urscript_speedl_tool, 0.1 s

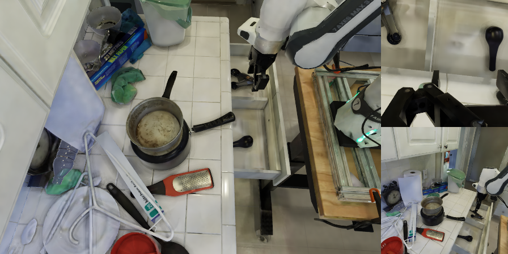R 212 665 519, -1 100 1, 7 1 -100, 72. Camera 755, 0 89 46, 100 0 0

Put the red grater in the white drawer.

speedl(in_tool([-0.103, 0.232, -0.070, -0.01, 0.02, -0.17]), a=5)
rq_move(46)
